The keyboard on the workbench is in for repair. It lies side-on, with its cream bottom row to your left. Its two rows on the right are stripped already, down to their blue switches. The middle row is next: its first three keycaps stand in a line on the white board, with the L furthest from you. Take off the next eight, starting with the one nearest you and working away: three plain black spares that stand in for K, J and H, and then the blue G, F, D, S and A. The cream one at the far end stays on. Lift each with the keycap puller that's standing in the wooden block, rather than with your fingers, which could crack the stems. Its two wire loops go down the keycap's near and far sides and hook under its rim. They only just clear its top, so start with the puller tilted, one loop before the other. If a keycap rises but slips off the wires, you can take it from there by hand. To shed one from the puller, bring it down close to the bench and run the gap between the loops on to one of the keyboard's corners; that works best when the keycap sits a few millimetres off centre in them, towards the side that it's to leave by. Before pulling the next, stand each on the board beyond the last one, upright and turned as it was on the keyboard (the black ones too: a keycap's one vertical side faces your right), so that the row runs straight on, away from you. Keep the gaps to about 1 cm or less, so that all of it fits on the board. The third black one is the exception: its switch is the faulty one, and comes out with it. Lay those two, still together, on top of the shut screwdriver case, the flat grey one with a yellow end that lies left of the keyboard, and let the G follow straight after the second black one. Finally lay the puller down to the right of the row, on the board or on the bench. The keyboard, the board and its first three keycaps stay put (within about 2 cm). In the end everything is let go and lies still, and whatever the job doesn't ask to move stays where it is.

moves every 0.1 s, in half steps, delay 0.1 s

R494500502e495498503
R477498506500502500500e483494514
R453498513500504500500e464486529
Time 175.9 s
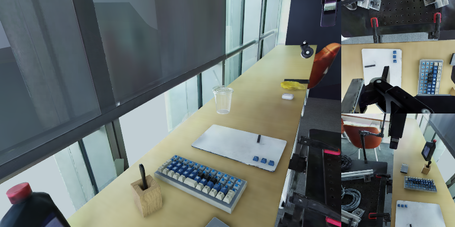C524 R577511363506600497442501419089e672424300

R418496522503508501500e437478550
R384500528503512501500e408474568
R353510533503514501500e379474585
R325524535502518499500e351480597
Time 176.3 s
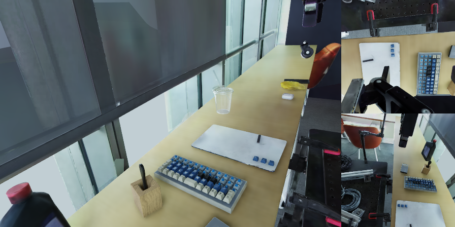C524 R568511365504600498439501421089e665422305

R302540533502520499500e326492604
R286560530501520497500e306508606
R274580524503522498500e293528601
R269602513503522498500e285552593
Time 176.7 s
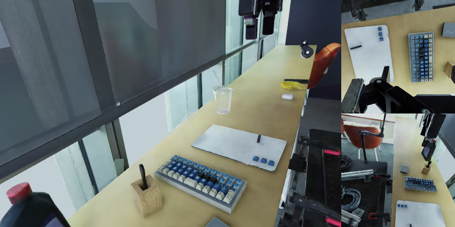C524 R542516368502600498432500427089e645421317

R268622501503524498500e285574582
R275638489502524499500e290594568
R288648480503522501500e300612552
R305654473504522499500e317624538
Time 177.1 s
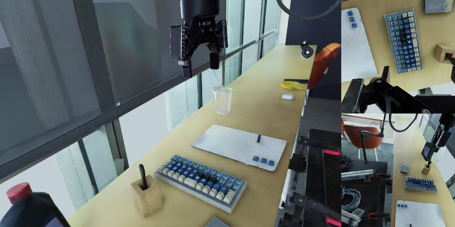C524 R507537365501600498424500435089e614431328

R326656469506522501500e337630524
R347648467506520501500e358632512
R371636467504518502500e382624505
R394616473504516502500e405612499
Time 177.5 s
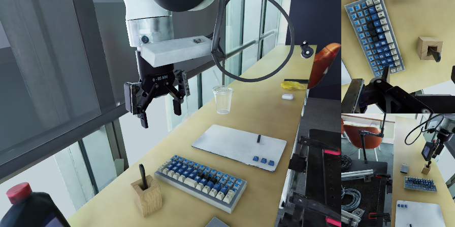C524 R488558358501600498419500442089e595445331

R419590480504512502500e430592497
R441558492506508501500e452566497
R461526503506506501500e473540496
R474506508506504501500
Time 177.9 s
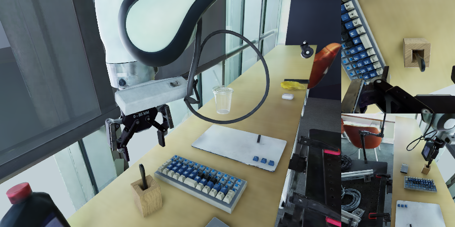C524 R477573353501600498416500446089e584458331

R485494510
R491492511
R496494508
R497496507
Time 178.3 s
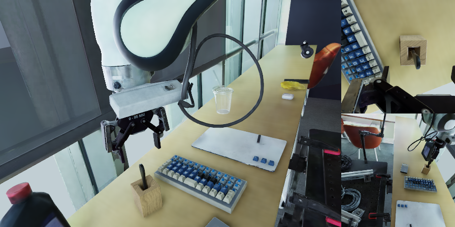C524 R475573353500600499415499447089e583460331

R499498506
hold
hold
hold
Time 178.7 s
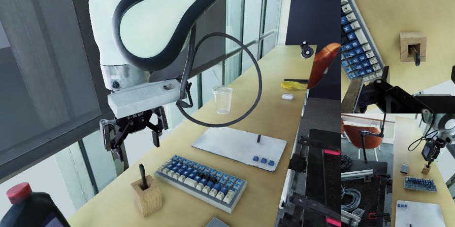C524 R475573354500600500415500447089e583460331

hold
hold
hold
hold
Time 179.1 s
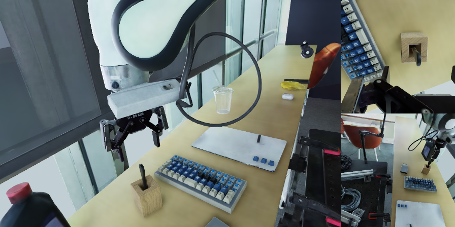C524 R475573354501600500415501448089e583460331

R501514497498498501460
R499530496498496501460
R498548494498496501460
R495556493499496503460
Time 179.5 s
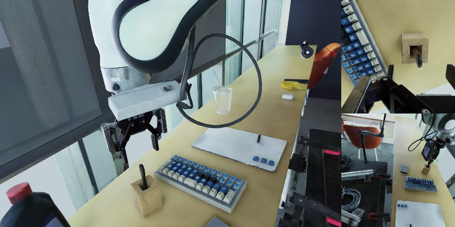C524 R476575354502600500415502448068e582461331

R489554495501496504460
R487542499501496504469
R486532500499496506479
R487526502500498507488
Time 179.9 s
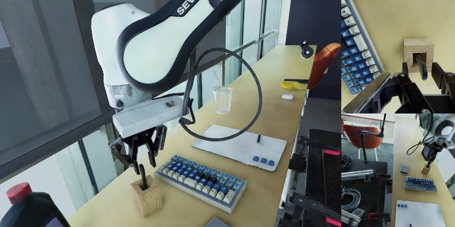C524 R477582353503600500415503447031e580465331

R487522502500498507500
R488522501500498507500
R488522501499498506500
R488522501499498506500
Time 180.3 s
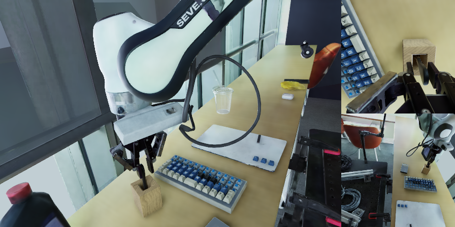C524 R477585353503600500415502447028e580466332

R488520501500498507500
R487516502500498507500
R489510502500498507500
R489504502501498504500
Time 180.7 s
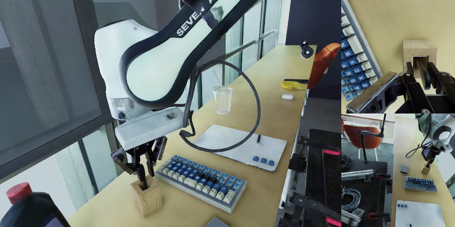C524 R476588353503600500415502447028e579468332

R489502502
R489500502
R491502501
R493502500
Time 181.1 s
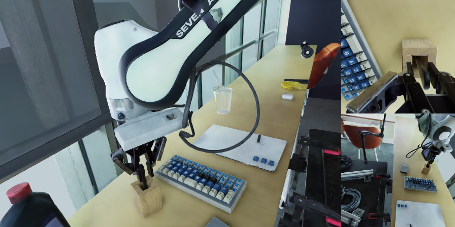C524 R476588353502600500415502447028e579468332

R496502501
hold
hold
hold
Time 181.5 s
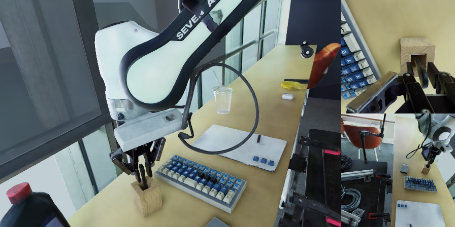C524 R475588353501600500415501447028e579468332

hold
hold
R502500499498500501472
R502500499498500501472
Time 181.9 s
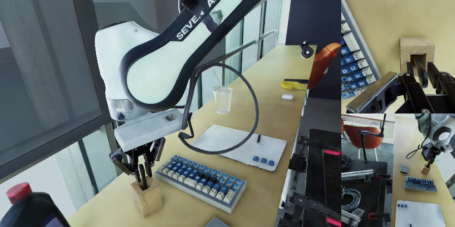C524 R475588353501600500416501446027e579468332

R502500499498500501474
R504500499500500500484
R504500499500500500492
R504500499500500500493
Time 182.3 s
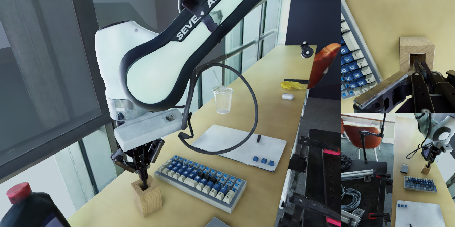C524 R475588353500600500416500446008e579468332

R504500499500500500493
R504500499
R504500499
R504500499
R506500498
R508488497
R510478493
R510462493
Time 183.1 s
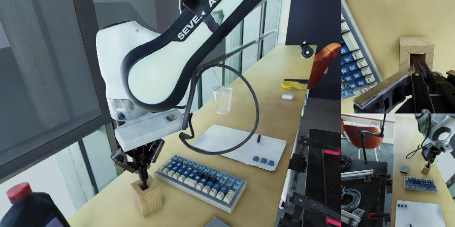C524 R475588353500600500416500446008e579468332

R508446494
R504432495
R505426494
R508414494
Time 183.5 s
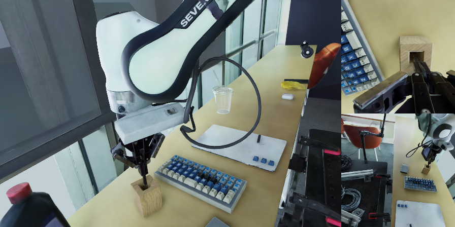C524 R475582353498600501416499446008e581464331

R510406493
R512398492
R512394492
R534414496497514499493
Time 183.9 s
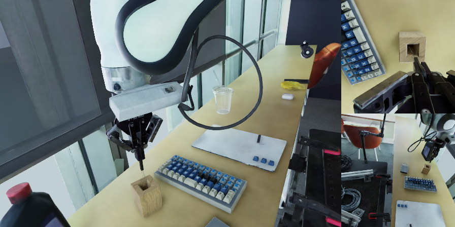C524 R475571354498600501416499446008e584458331

R556436500498528504493
R578468505496544508493
R588488508496552512493
R593500509497556514493
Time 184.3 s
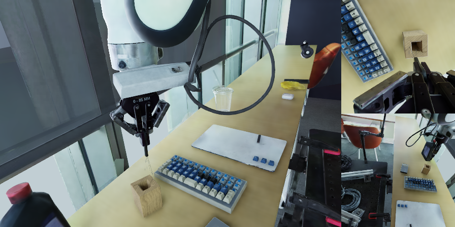C524 R482564355495600502409496459008e591449329

R594502506497558517493
R593502505497558517493
R590498501498558518493
R588496501500558517493
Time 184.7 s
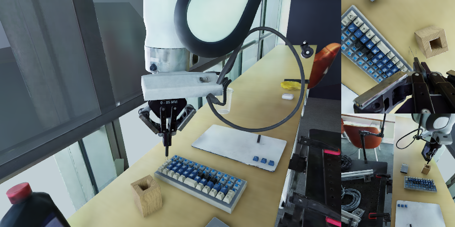C524 R493567358489599503402490481008e597442328

R584496499498558518493
R578496497498558518493
R577496499498558518493
R573496501498558518493
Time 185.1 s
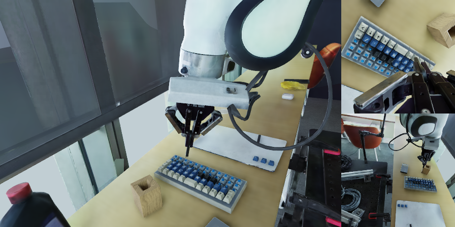C524 R508571359481598509403480511008e605435326

R570496500498558518493
R568496500498556518493
R564498502500556517493
R540492499500540514493
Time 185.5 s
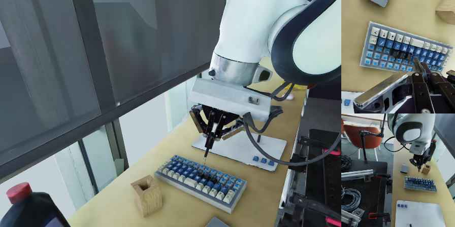C524 R518573360477596513410474534008e609432323

R530496499499534513493
R520498501499532513493
R516502506501530512493
R511502505501526509493
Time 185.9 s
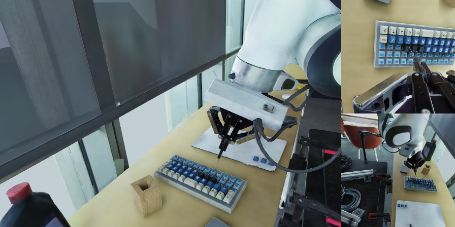C524 R526575360474595518418469549008e611431320

R499504503500518507493
R488506503501512504493
R480508506501508504493
R475512510502506503493
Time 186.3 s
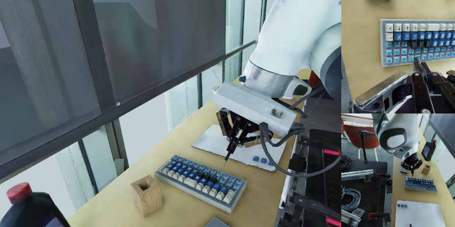C524 R531577360474595519423468555008e611431319

R472514509502506503493
R472516509502506503493
R471512508501506504493
R470506506501504504493
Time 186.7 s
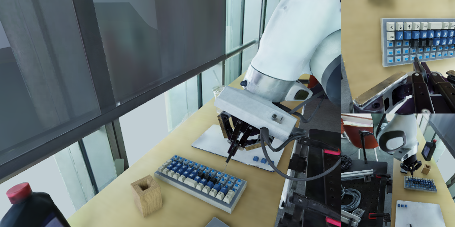C524 R531580360474594520424467556008e609432319

R470500506
R470498509
R470496509499506503493
R470496509499506503493
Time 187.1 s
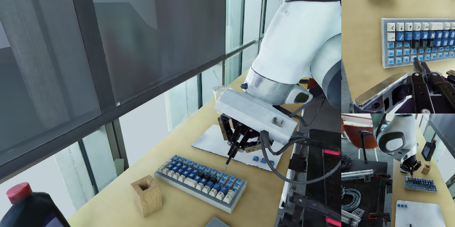C524 R531580360473594520424467555008e608433318

R471496508
R476498507
R486502505
R495504503
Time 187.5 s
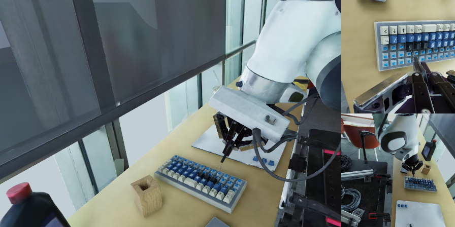C524 R528579361472594521426465557008e607433319

R500504500
R504502499
R503500498
R503498498
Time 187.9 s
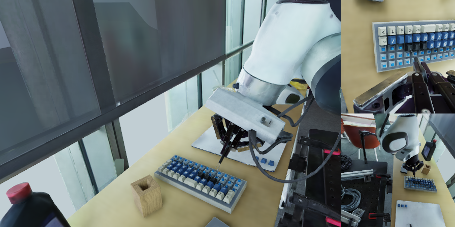C524 R527580361473594521426466557008e606434319

R503496498
R503496498
R502496499
R502496499
R502496499
R502496499
R502496499
R502496499
R502496499
hold
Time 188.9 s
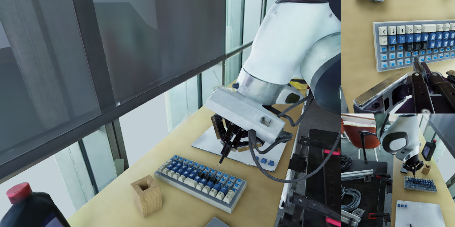C524 R527580361473594521426466557008e606434319

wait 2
R504502499
R504502499
R504508499
R506512498
R507518500
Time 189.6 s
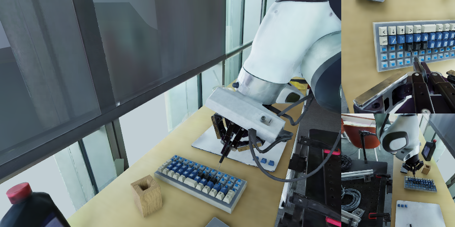C524 R527580361473594521426466558008e606434319

R506522501
R502524503
R498520504
R496518505
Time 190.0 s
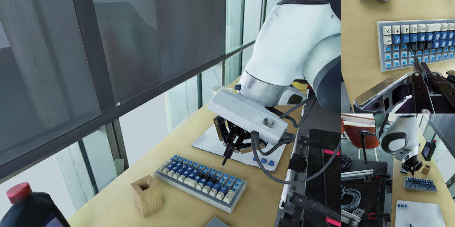C524 R529581360474595520425467558008e606434319

R493514505
R492512506
R492510506
R492510506
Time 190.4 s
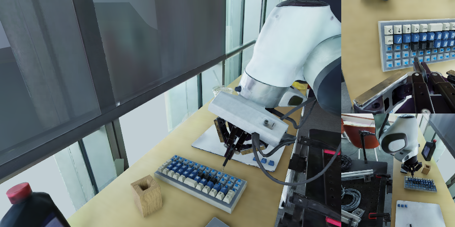C524 R529582360474595520425468558008e605434319

R492510506
R493508505
R495506503
R495500503
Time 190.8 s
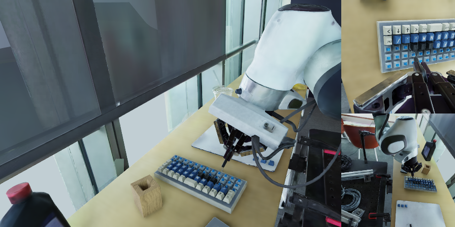C524 R529583360473594521426466558008e604435319

R495498503
R497498502
hold
hold
